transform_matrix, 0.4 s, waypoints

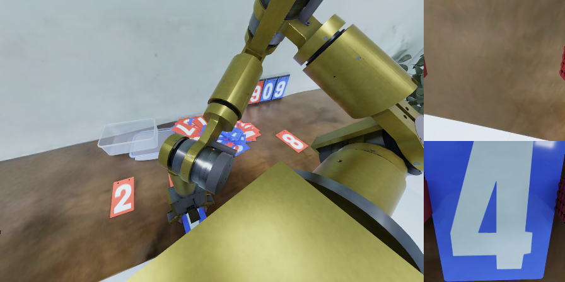R 205 -61 16, -1 3 -100, 21 98 3, 77. L 439 437 105, 0 0 -100, -1 -100 0, 83. Base. Head -35 48. Camera 51 -34 557, 54 -38 -75, -59 -81 -1
right matrix: -0.979 0.206 -0.008 0.205 0.206 0.978 0.028 -0.061 0.014 0.025 -1.000 0.016; gripper: 0.077
left matrix: 1.000 -0.005 -0.001 0.439 -0.005 -1.000 0.002 0.437 -0.001 -0.002 -1.000 0.105; gripper: 0.083
base: 0.000 0.000 0.000
head: -0.610 0.834

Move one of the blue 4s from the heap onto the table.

right matrix: -0.979 0.203 -0.009 0.203 0.203 0.979 0.027 -0.059 0.015 0.025 -1.000 0.015; gripper: 0.072
head: -0.608 0.833
